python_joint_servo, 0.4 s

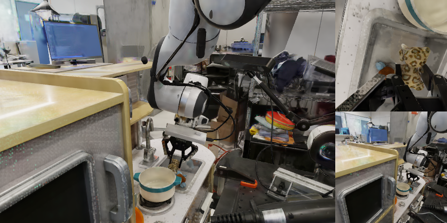R joints 7 65 -35 -99 79 142 -8, 566 -275 65, 19 10 -98, 92 32 22, 35. Camera 240 406 515, 44 -84 -31, -89 -46 0
arm.servo_j([0.115, 1.137, -0.614, -1.722, 1.372, 2.470, -0.138])
arm.gripper.move(0.035)

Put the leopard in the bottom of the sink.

arm.servo_j([0.027, 1.330, -0.563, -1.492, 1.399, 2.471, -0.115])
arm.gripper.move(0.000)
